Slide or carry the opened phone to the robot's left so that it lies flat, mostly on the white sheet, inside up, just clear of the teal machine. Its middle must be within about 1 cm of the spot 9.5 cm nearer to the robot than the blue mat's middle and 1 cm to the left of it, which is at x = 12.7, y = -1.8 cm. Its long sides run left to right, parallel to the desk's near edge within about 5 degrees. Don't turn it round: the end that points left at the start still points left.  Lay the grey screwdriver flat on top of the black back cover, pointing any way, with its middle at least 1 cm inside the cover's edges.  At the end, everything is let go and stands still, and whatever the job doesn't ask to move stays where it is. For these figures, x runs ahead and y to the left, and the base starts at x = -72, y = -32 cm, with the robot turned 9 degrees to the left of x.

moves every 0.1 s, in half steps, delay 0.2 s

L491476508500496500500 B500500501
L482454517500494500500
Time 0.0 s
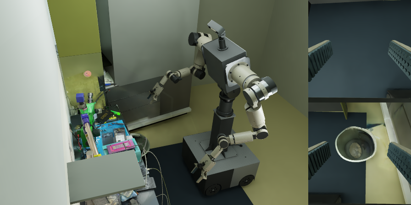C535 R483850766444581481469501595076e587792808 L565869565444580480471504596077e670792596 E500544

L471432526502492501500
L465416531503488499500
L460412531503488499500
L460412533502490501500
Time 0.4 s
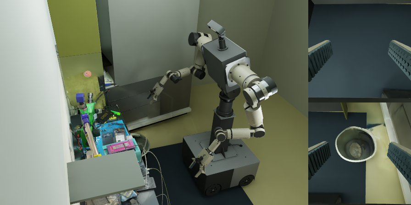C535 R483850765444581481469501595076e587792808 L560856570447582476464504593077e665793602 E500544

L460412533504488501500
L460414533504488501500
L457412535502490501500
L462412534502488501500e421492504
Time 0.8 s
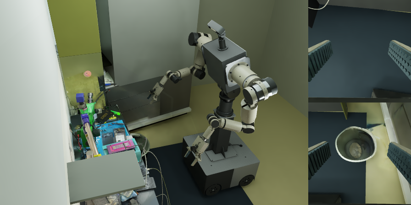C535 R483850765444581481469501595076e587792808 L551834578451583472455503589077e648792611 E500544

L460410533502488501500e419488491
L459410529500490500500
L459410531501490503500
L462412534504488501500e409464502
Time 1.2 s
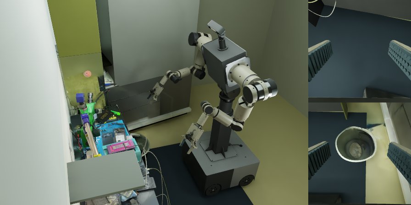C535 R483850765444581481469501595076e587792808 L544817584454583469448503585077e632789614 E500544

L460410533504488501500e404456492
L459408529500490500500
L460412531500488500500
L460412531502488501500e418434505
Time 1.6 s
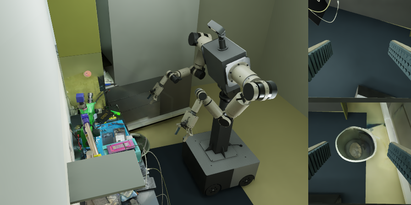C535 R483850765444581481469501595076e587792808 L536798591458584467440502580077e613779616 E500544

L470430526504492501500e433446485
L478446516499494502500
L489474507
L496492501e492494491
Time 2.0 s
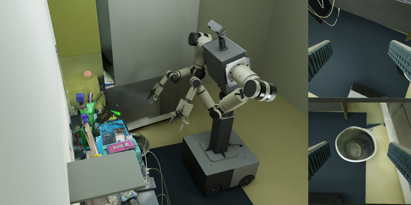C535 R483850765444581481469501595076e587792808 L530783597460585465435501576077e600769617 E500544

Le495498490
hold
hold
B504502496
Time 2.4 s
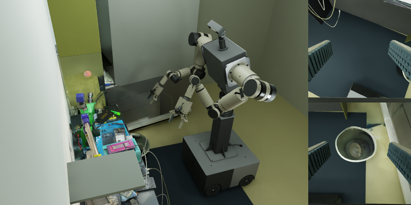C535 R483850766444581481469501595076e587792807 L529782597460584464435501576077e597767616 E500544

B509505491
B513507488
B516509486
B517509484
B517509484
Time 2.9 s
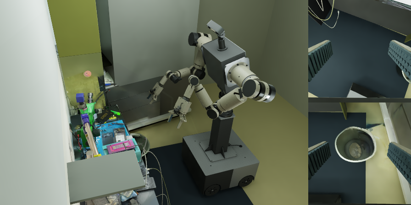C535 R482850766444581482471501596076e586792806 L525782597459584465436501577077e593767615 E500544

B517509484
B517509484
B518510483
B518510483
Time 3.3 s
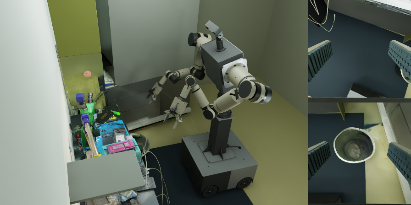C535 R481850768444581484474501597076e586792805 L518782597458584466438501579077e587767613 E500544

B518510483
B518510484
B517509484
B517509484
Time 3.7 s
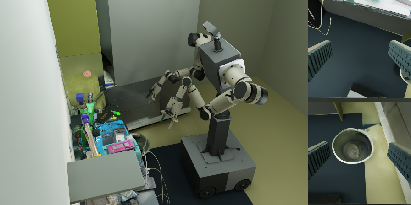C535 R479850769443581486477501597076e585792803 L511782597457584468441501580077e581767611 E500544

B517509483
B517510483
B517510483
B518510483
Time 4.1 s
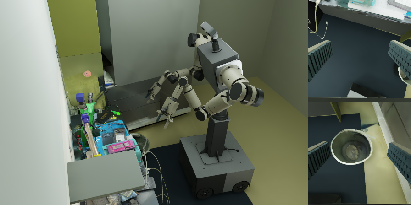C535 R477850770443581488480501598076e585792801 L505782598456584469443501582077e574767610 E500544

B518510484
B518510484
B517510484
B517509483
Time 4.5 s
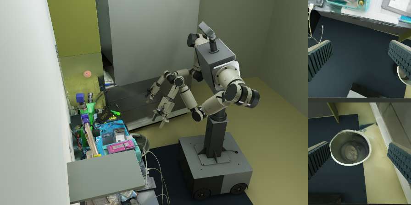C535 R476850772442581489483501599076e584792799 L498782598455584470446501584077e568767608 E500544

B517509483
B517509483
B517510483
B517510484
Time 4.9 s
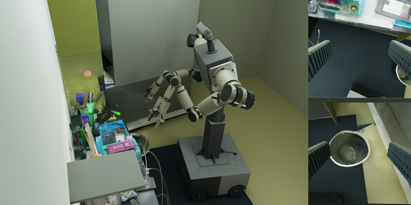C535 R475850773442581491486501599076e584792797 L492782599454584472448501585077e562767607 E500544

B517510484
B518510484
B518510484
B518510483
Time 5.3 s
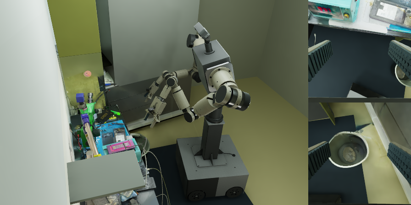C535 R473850775442581493489501599076e583792796 L485782600454584473451501587077e556767606 E500544

B517509483
B517509483
B517509483
B517510483
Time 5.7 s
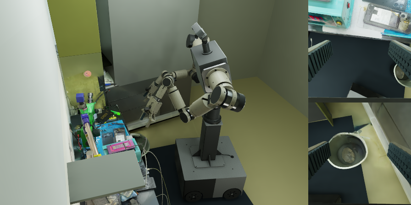C535 R472850776442581495492501600076e582792794 L478782602453584474453501588077e549767605 E500544

B517510483
B517510484
B517510484
B517510484
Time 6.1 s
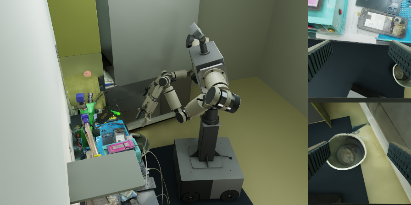C535 R471850778442581496495501600076e581792792 L471782603452584476456501590077e542767605 E500544

B517510484
B518510483
B518510483
B518510483
